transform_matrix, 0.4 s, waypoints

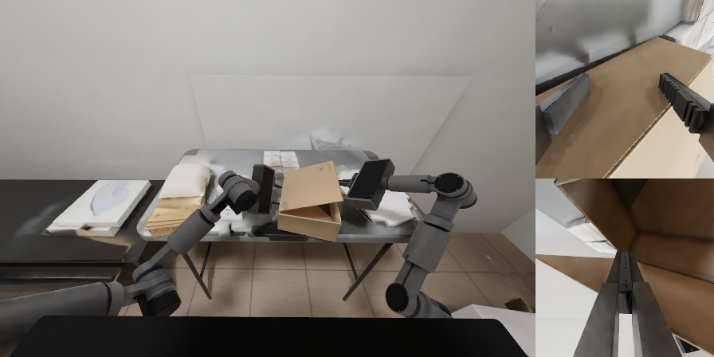R 636 -234 154, 64 52 -56, -75 56 -35, 0. L 656 -40 69, 53 -46 -71, 75 -12 64, 59. Base. Head 0 40. Camera 140 1 590, 76 0 -64, 1 -100 0
right matrix: -0.134 -0.752 0.645 0.636 -0.643 0.561 0.521 -0.234 -0.754 -0.345 -0.559 0.154; gripper: 0.000
left matrix: 0.385 0.755 0.532 0.656 0.878 -0.122 -0.463 -0.040 -0.284 0.645 -0.709 0.069; gripper: 0.059
base: 0.000 0.000 0.000
head: -0.001 0.697

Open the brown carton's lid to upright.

right matrix: -0.129 -0.751 0.648 0.637 -0.617 0.572 0.540 -0.230 -0.776 -0.331 -0.537 0.158
left matrix: 0.391 0.747 0.538 0.656 0.875 -0.121 -0.468 -0.038 -0.284 0.654 -0.701 0.068; gripper: 0.058
base: 0.001 0.001 0.001
head: 0.000 0.696
